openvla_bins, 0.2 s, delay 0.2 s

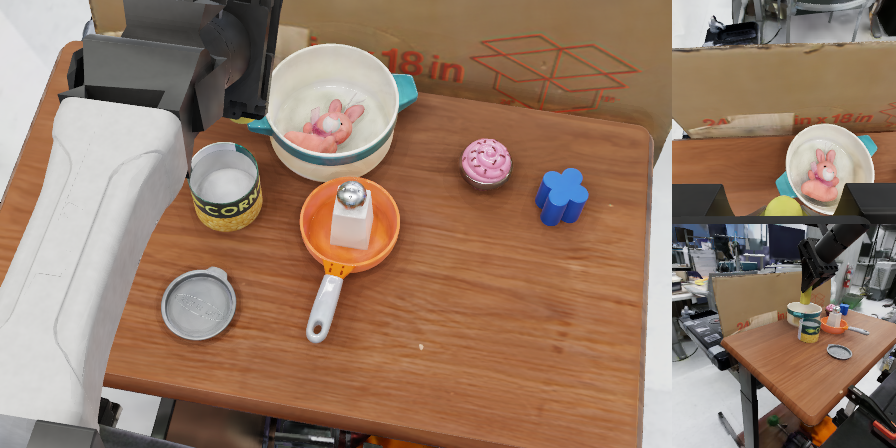R -82 -115 796, 15 -32 93, 98 19 -9, 27. Camera 798, 0 -46 -89

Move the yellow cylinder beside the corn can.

113 130 145 127 125 122 68
